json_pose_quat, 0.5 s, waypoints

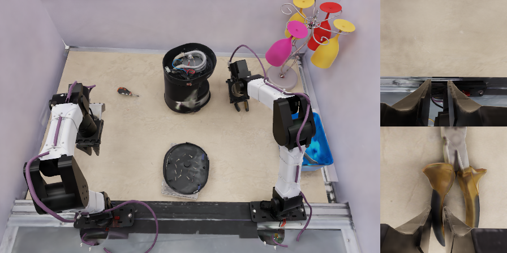R 472 -206 19, 49 -6 -87, 8 -99 11, 16. L 202 338 118, -1 0 -100, -1 -100 0, 19. Camera -146 61 956, 46 -6 -88, -4 -100 5
{"right": {"position": [0.472, -0.206, 0.019], "rotation": [0.043, 0.965, 0.052, 0.253], "gripper": 0.016}, "left": {"position": [0.202, 0.338, 0.118], "rotation": [0.002, 1.000, -0.007, -0.003], "gripper": 0.019}}

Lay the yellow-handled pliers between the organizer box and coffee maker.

{"right": {"position": [0.366, -0.177, 0.097], "rotation": [-0.022, 0.929, 0.286, 0.235], "gripper": 0.000}, "left": {"gripper": 0.020}}
